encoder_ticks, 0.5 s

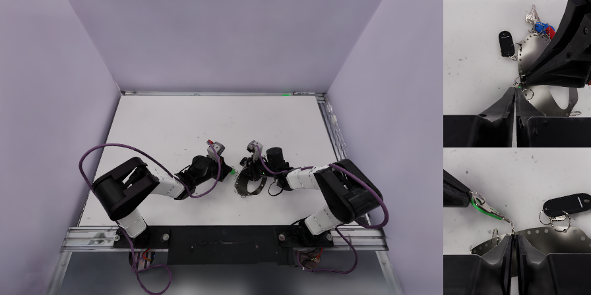R joints 25 92 25 28 -30 3, 263 -88 24, 41 74 -54, 69 -64 -35, 2. L joints -48 99 30 50 4 -25, 265 -26 65, 58 -74 -34, -62 -67 41, 4. Camera -110 11 854, 52 -1 -86, -1 -100 0
2328,3089,2331,2372,1709,2083,2,1503,3180,2394,2612,2089,1764,4

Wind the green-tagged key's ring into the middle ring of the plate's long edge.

2327,3088,2333,2370,1709,2082,0,1488,3256,2407,2672,2100,1776,0
